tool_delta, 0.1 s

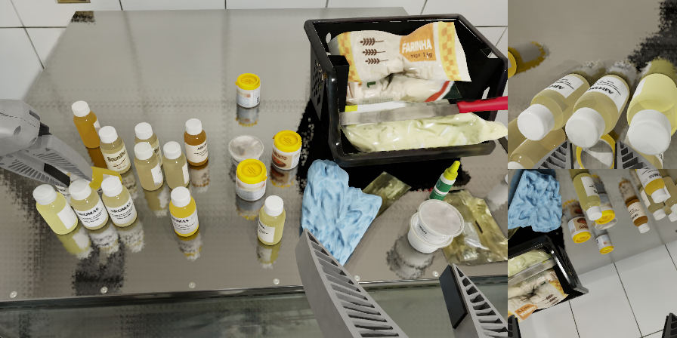R 108 252 125, -8 39 92, -95 -30 5, 119. L -271 447 365, 32 91 28, -94 34 -6, 35. Camera 547, 3 75 66, 100 -4 0

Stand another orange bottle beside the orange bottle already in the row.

L500503504499500500499
